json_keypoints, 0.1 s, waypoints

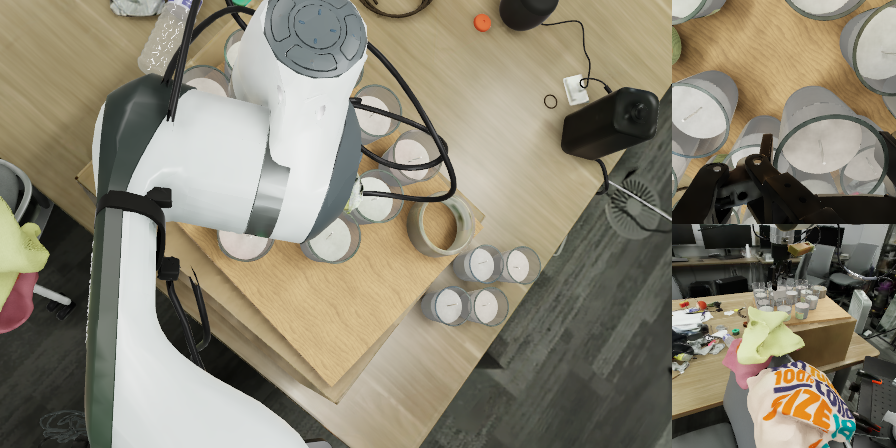R 647 -83 386, 8 -3 -100, 3 100 -2, 68. Camera 447 12 1114, 12 -25 -96, -1 -97 26
{"arm": {"points": [637.2, -79.9, 505.4, 645.3, -126.7, 386.8, 648.1, -39.1, 384.8]}}

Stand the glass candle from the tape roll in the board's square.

{"arm": {"points": [630.1, -80.1, 466.0, 643.0, -104.4, 346.8, 644.2, -57.2, 346.7]}}
